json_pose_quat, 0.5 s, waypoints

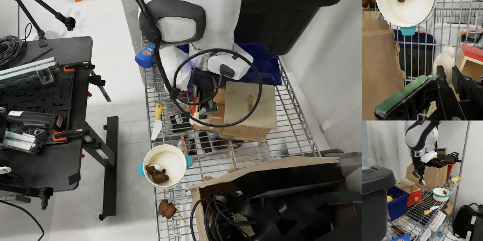R 714 -129 162, -4 -23 -97, -11 97 -23, 15. Camera 640 -427 713, 2 45 -89, 100 -7 -1
{"arm": {"position": [0.714, -0.129, 0.162], "rotation": [0.024, 0.051, -0.992, 0.115], "gripper": 0.015}}

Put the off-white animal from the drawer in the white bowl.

{"arm": {"position": [0.619, -0.206, 0.122], "rotation": [-0.056, -0.068, -0.996, 0.007], "gripper": 0.000}}
